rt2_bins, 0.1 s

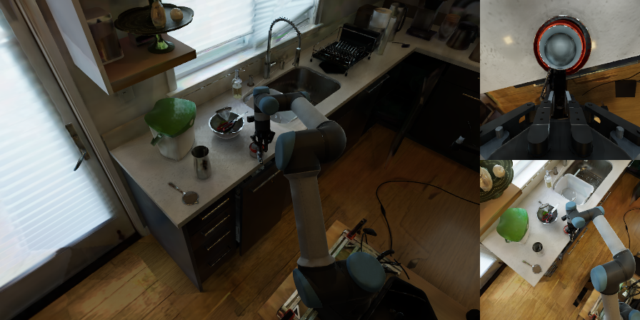R 666 -274 88, -32 21 -92, -33 -94 -10, 16. Camera 15 514 1079, 50 -48 -73, -69 -72 0

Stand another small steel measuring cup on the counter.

0 131 126 136 128 128 128 255
